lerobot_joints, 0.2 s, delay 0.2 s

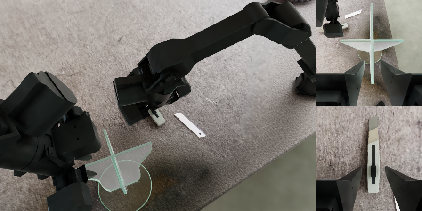R joints 27 134 112 -63 18 73, 161 -5 30, 31 0 -95, 5 -100 2, 46. L joints -19 65 67 -68 8 16, 16 203 198, -7 -42 -91, -99 15 0, 30. Camera -185 172 664, 46 -26 -85, -49 -87 0
{"right_j1.pos": 26.7, "right_j2.pos": 134.2, "right_j3.pos": 111.9, "right_j4.pos": -63.5, "right_j5.pos": 17.6, "right_j6.pos": 72.7, "right_grip.pos": 53, "left_j1.pos": -19.5, "left_j2.pos": 64.8, "left_j3.pos": 66.6, "left_j4.pos": -68.0, "left_j5.pos": 7.8, "left_j6.pos": 16.0, "left_grip.pos": 35}

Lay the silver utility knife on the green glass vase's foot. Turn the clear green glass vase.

{"right_j1.pos": 26.7, "right_j2.pos": 134.7, "right_j3.pos": 110.9, "right_j4.pos": -62.1, "right_j5.pos": 17.6, "right_j6.pos": 72.8, "right_grip.pos": 54, "left_j1.pos": -19.7, "left_j2.pos": 65.1, "left_j3.pos": 65.6, "left_j4.pos": -66.7, "left_j5.pos": 7.6, "left_j6.pos": 15.8, "left_grip.pos": 35}
